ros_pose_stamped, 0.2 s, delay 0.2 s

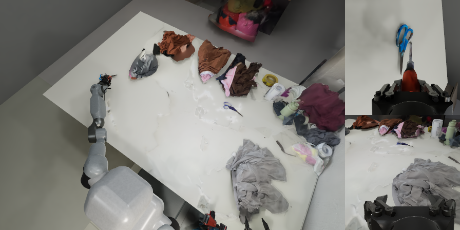R 296 -572 267, 70 41 -59, 48 -88 -3, 89. L 606 842 112, 67 49 -56, 30 52 80, 34. Camera 120 -162 1367, 36 25 -90, 57 -82 0
right_pose: {position: {x: 0.2964, y: -0.5718, z: 0.2671}, orientation: {x: -0.864, y: -0.214, z: -0.437, w: 0.127}}
right_gripper: {position: 0.0894}
left_pose: {position: {x: 0.6061, y: 0.8416, z: 0.1118}, orientation: {x: 0.302, y: 0.831, z: 0.388, w: 0.260}}
left_gripper: {position: 0.0343}

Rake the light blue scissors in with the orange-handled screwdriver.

left_pose: {position: {x: 0.5614, y: 0.8181, z: 0.1109}, orientation: {x: 0.301, y: 0.831, z: 0.388, w: 0.262}}
left_gripper: {position: 0.0000}
